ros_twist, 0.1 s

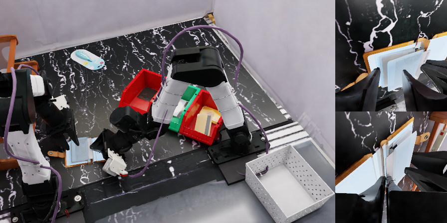R 163 139 22, 13 82 -56, 8 55 83, 3. L 208 204 29, -6 -33 -94, -13 -93 34, 31. Camera -579 169 964, 63 -24 -74, -36 -93 0

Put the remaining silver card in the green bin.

right_twist: {linear: {x: 0.000, y: 0.000, z: 0.000}, angular: {x: 0.00, y: 0.00, z: 0.00}}
right_gripper: {position: 0.000}
left_twist: {linear: {x: 0.000, y: 0.000, z: 0.000}, angular: {x: 0.00, y: 0.00, z: 0.00}}
left_gripper: {position: 0.030}
